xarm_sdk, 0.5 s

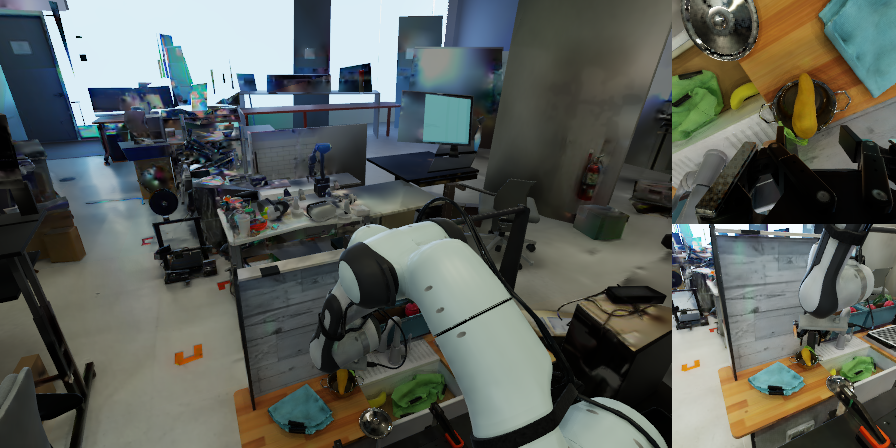R 638 26 111, 19 -9 -98, 42 91 0, 60. Camera -129 317 997, 85 -30 -43, -33 -94 0
arm.set_servo_cartesian([638.1, 26.4, 110.9, -179.8, 12.2, 154.9])
arm.set_gripper_position(598)

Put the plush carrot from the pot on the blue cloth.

arm.set_servo_cartesian([650.1, 20.1, 47.8, -179.8, 9.7, 157.6])
